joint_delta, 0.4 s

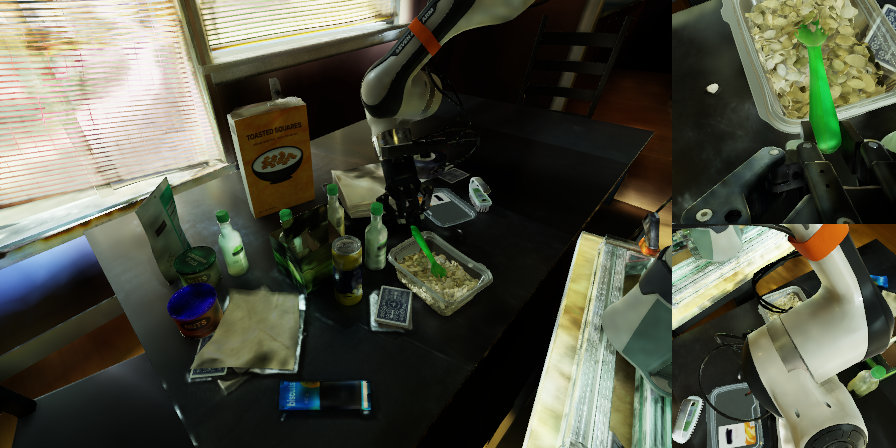R joints -43 43 28 -111 -5 110 26, 428 -66 80, -53 39 -75, 60 80 0, 23. Camera 197 499 544, 50 -62 -60, -80 -60 -5

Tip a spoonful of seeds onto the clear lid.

R492497503491503507499477
